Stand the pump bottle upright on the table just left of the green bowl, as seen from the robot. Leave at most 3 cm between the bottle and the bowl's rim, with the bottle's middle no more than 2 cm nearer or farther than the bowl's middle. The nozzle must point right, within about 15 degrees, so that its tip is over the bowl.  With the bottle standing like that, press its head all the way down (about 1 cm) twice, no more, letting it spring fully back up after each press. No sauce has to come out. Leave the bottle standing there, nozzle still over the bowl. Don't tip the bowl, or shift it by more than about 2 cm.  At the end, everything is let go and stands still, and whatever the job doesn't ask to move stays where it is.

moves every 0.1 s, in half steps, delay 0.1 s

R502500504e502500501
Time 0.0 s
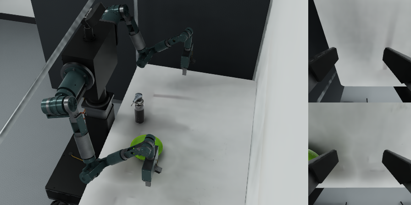C545 R485914531499600499477499403080e423898538 L539915736499600501475500403080e479899757

R510500513501502498500e506498505 L499508504
R517496527504504498500e511498509 L498508506
R524494543507504498500e517496514 L497504503
R528492557507506498500e521494518 L499504502
R532488568508508496500e526492522 L499504502
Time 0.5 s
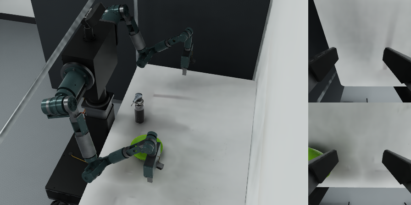C545 R489913540500600503473503404080e426897541 L539915736499600501475500403080e479899757

R534484581510506498500e529490524
R535480592511508499500e534486528
R535476602511510499500e537484531
R531472607511508499500e537482534
R526468613510508501500e539480535
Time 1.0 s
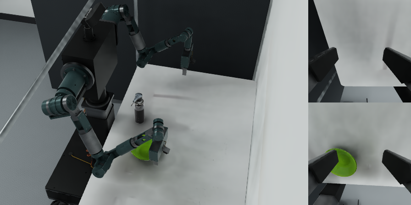C545 R497907566502599514465513407080e435893548 L539915736499600501475500403080e479899757

R520464619509510502500e540476536
R514462621509510502500e540474536
R505460622507508504500e539472538
R496458620505508504500e539468541
R489458616502510504500e538466539
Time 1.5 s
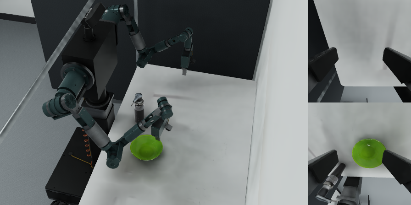C545 R499897598500598520455518413080e445886557 L539915736499600501475500403080e479899757

R482462612500510506500e536464538
R475464607498510506500e535462540
R470466598496510505500e532462540
R465468591496510505500e529462537
R463474581493512505500e527462536
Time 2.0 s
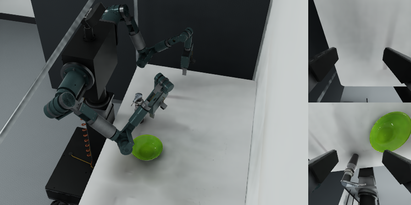C545 R491888625496598519444513418080e454877567 L539915736499600501475500403080e479899757

R462478573490510502500e524462533
R460482566490510502500e521464534
R461486556490512502500e518466531
R463490547490510499500e515468526
R469492540490510499500e514472524
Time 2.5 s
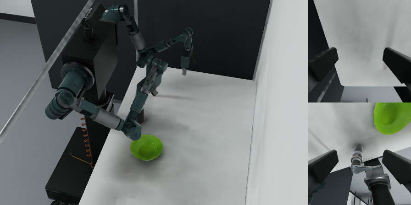C545 R480884641494599510435504424080e459868575 L539915736499600501475500403080e479899757

R473496532493510499500e510476522
R477496528494508498500e509480518
R483498520493506499500e507482516
R488498514496504499500e505486512
R495500509e503492505
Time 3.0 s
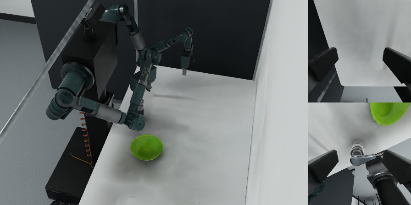C545 R474883647495600504430499429080e461863579 L539915736499600501475500403080e479899757

R500500506e502496504
hold
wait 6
R497500503498504499500e500496503
R495504509498512499500e503492503
R493508518498520499500e507486501
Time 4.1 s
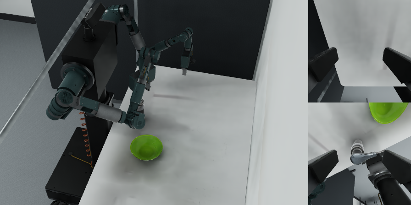C545 R473883648496600503427500432080e462861580 L539915736499600501475500403080e479899757

R490512521497526497500e509480502
R488514521495530496500e509478502
R488516521494534498500e510476503
R487518518494534498500e509476502
R490518515497530497500e508480499
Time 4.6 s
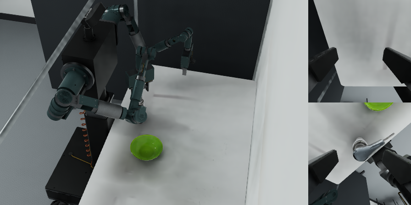C545 R470887654499600500409499458080e464856580 L539915736499600501475500403080e479899757

R492514509497522497500e507484498
R496508505498512499500e503490500
Re501496498
hold
hold
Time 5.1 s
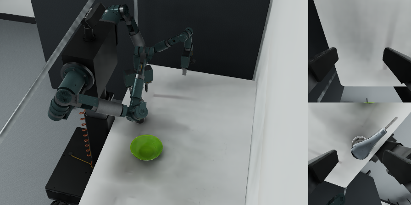C545 R468889656500600500405500467080e465854580 L539915736499600501475500403080e479899757

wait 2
R498512499500504500500
R500524497500508500500
R498528499500508500500
R498526499500508500500
R498524499499508502500
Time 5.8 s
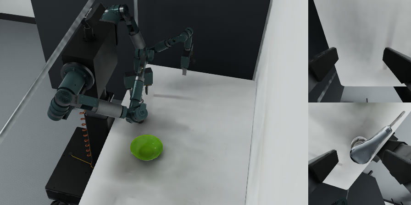C545 R468894656500600500404500474080e464856579 L539915736499600501475500403080e479899757

R500526500499508502500
R500528500500508500500
R498526499500508500500e486530501
R498522499e485530506
R496520502
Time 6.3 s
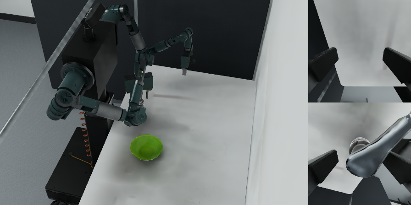C545 R469901656500600499402500481080e462861578 L539915736499600501475500403080e479899757

R499520502500500500494
R500520500500500500494
R500518500
R500516500500498500493e486524504
R498514499500498500493e485526506
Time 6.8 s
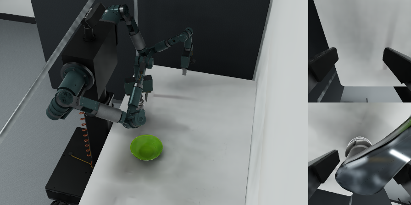C545 R469906656500600499402500480071e460865578 L539915736499600501475500403080e479899757

R496508502
R500506500500500500494
R500508500500500500495
R500504500500500500460
R500500500500500500460e495508503
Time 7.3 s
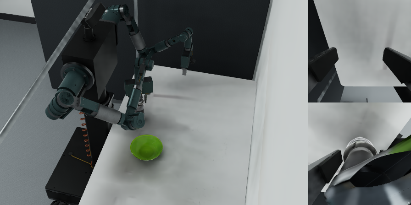C545 R468908656500600499402500480052e459868578 L539915736499600501475500403080e479899757

R500500500500500500460e495508503
R499500502500500500460
R500500500500500500460
R500494500
R500488500
R500480500
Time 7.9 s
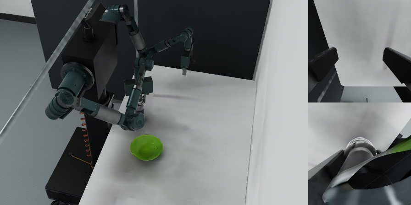C545 R469908655500600499402500481052e458868579 L539915736499600501475500403080e479899757

R500474500
R500472503
R502480501e496504515
R500490500e492508509
hold
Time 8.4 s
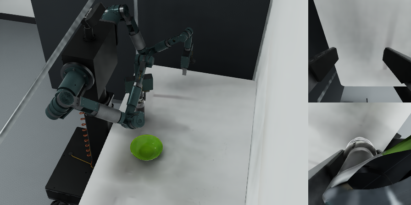C545 R469902655500600499402500481052e459867581 L539915736499600501475500403080e479899757

hold
hold
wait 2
R505500494e500502494
R521500475500494500490e499508483
R539500454502488501490e497514466
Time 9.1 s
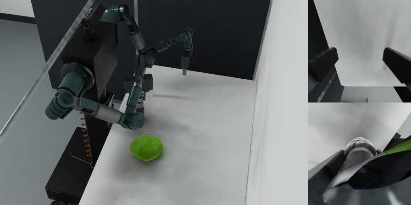C545 R470902654499600500402499478051e458869578 L539915736499600501475500403080e479899757

R550502435502486501490e497518453
R555502421500484500490e495518446
R554500417500484500490e492518447
R547500419500486500490e491516451
R535502433500490500490e492512460
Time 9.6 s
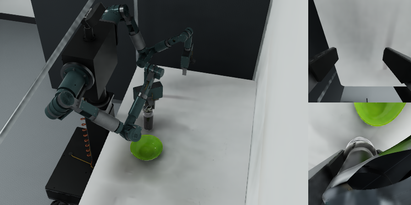C545 R484902633499600500407499463051e457872568 L539915736499600501475500403080e479899757

R520502457498494499490e495506475
R507502485e499502492
hold
hold
hold
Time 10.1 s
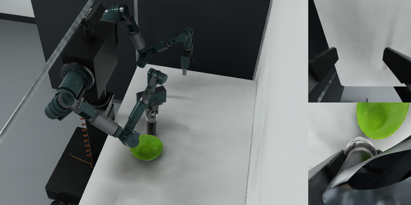C545 R486902628500600499408500461051e455874563 L539915736499600501475500403080e479899757

hold
R504508498
R505516497
R504520498
R504520498
R501516498
R500514500
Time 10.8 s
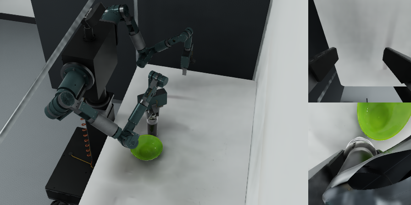C545 R487907627500600499408499461051e455875562 L539915736499600501475500403080e479899757

R500512500
R498508499
R500504500500500500517e504494493
R500502500500500500517e505492494
R500502497499500502510
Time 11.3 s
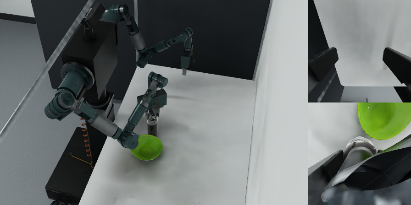C545 R487908628500600500408500460069e454875561 L539915736499600501475500403080e479899757

hold
hold
hold
R500488500
R500476500
R502472501
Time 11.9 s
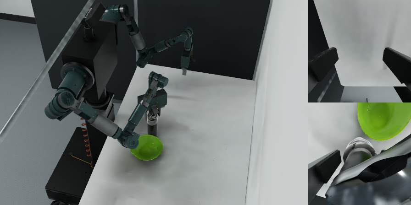C545 R487906627499600499408499460069e455874561 L539915736499600501475500403080e479899757

R502472501
R502472501
R500474500
R500474500
R502474501e514478496
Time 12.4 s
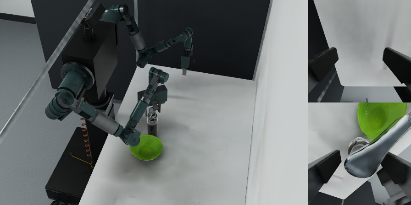C545 R487899627499600499408499460069e458871562 L539915736499600501475500403080e479899757

R502472501e514476496
R501472498
R500474500
R500474500
R500486500501492498460
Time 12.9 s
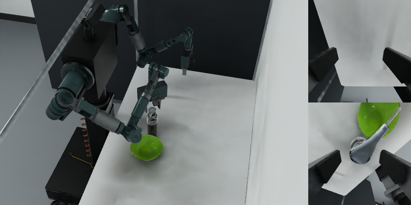C545 R487892628500600499408499460069e461866563 L539915736499600501475500403080e479899757

R502496501501482498460
R500500500500478500460e509482486
R501500498499478502467e510480485
R503500497498480499488
R501500498500480500500
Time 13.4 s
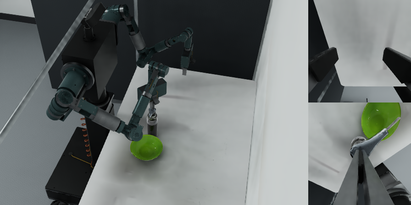C545 R487891628500600499417500444000e462863561 L539915736499600501475500403080e479899757

R500500500500478500500
R500500500500480500500
R501500498500490500500
hold
hold
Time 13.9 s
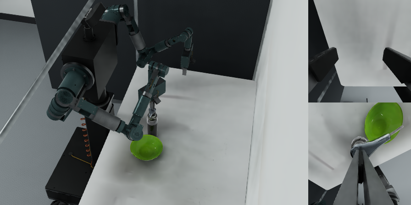C545 R487891628500600500426500433000e463862560 L539915736499600501475500403080e479899757

hold
R499504504
R498508509
R499512504
R500512500
R500514500
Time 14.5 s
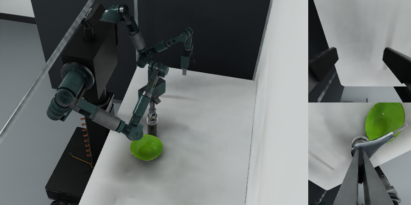C545 R487892629500600500426500433000e463862560 L539915736499600501475500403080e479899757

R500516500
R500514500
R498512499e501496493
R498510499e502494491
R501508498
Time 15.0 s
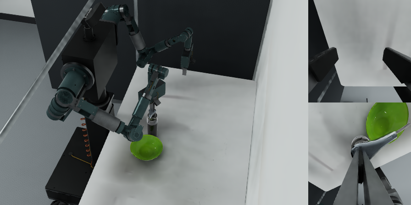C545 R487895629501600500426501432000e462863558 L539915736499600501475500403080e479899757

R500504500
hold
R500488500
R500476500
R500474500
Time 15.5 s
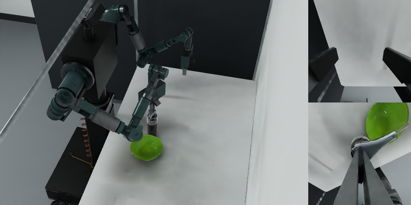C545 R487894629500600500426500433000e462862558 L539915736499600501475500403080e479899757

R502482501
R502494501
hold
R500504500
R500510500
R500514500
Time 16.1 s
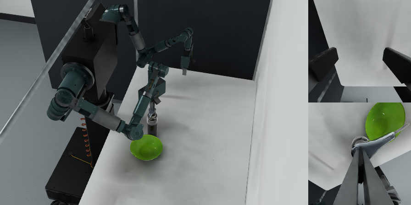C545 R487892629500600500426500433000e463861559 L539915736499600501475500403080e479899757

R500514500
R500508500e502494491
R498508499e502492491
R500510497
R500510500
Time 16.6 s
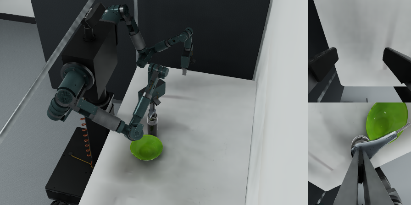C545 R487895629500600500426500432000e463861557 L539915736499600501475500403080e479899757

R500508500
R500504500
hold
R498490499
R498476499
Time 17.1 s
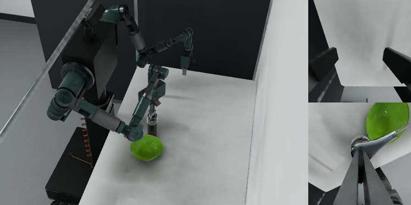C545 R487896629500600500426500433000e463861557 L539915736499600501475500403080e479899757

R502472501
R502480501
R502492501
hold
hold
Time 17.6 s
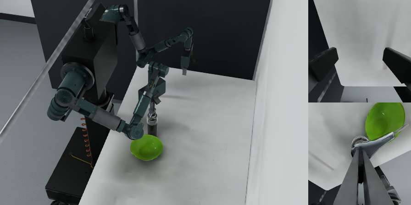C545 R487892629500600500426500433000e464859558 L539915736499600501475500403080e479899757

hold
R500488500500500500540
R500476500500500500540
R500472500500500500540
R500476500500500500540
R502476501500500500525
R502474501500500500505
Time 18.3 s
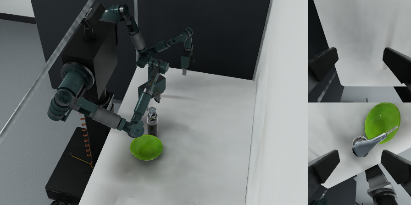C545 R487886629500600500426500433080e465856559 L539915736499600501475500403080e479899757

R500472500
R500474500e510476498
R502488501e507482495
hold
hold
